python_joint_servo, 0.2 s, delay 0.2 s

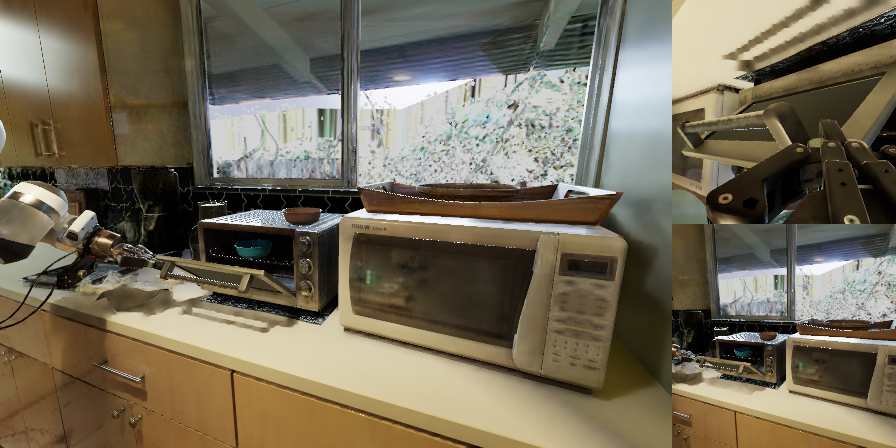R joints 17 14 28 -117 -75 104 127, 564 242 158, 62 -62 -49, 70 71 -1, 0. Camera 128 -546 411, 86 48 -18, 49 -87 0
arm.servo_j([0.296, 0.244, 0.495, -2.042, -1.300, 1.809, 2.224])
arm.gripper.move(0.000)

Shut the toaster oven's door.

arm.servo_j([0.281, 0.328, 0.469, -1.783, -1.303, 1.800, 2.035])
